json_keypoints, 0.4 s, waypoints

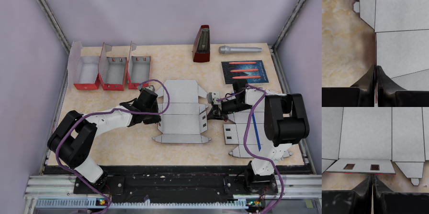R 292 -161 47, -1 86 -51, 100 1 -1, 0. L 284 66 52, 48 -33 -81, -2 -93 36, 2. Camera -165 19 969, 49 3 -87, 0 -100 -4
{"right": {"points": [293.8, -264.4, 107.7, 282.1, -161.2, 46.8, 302.1, -161.0, 46.7]}, "left": {"points": [226.9, 105.2, 149.5, 284.1, 55.5, 55.8, 284.5, 76.0, 47.8]}}

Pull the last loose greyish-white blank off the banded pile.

{"right": {"points": [293.5, -245.6, 114.9, 282.9, -142.2, 54.1, 303.6, -142.1, 54.1]}, "left": {"points": [233.3, 82.9, 155.8, 292.2, 51.4, 55.6, 292.2, 71.0, 51.4]}}
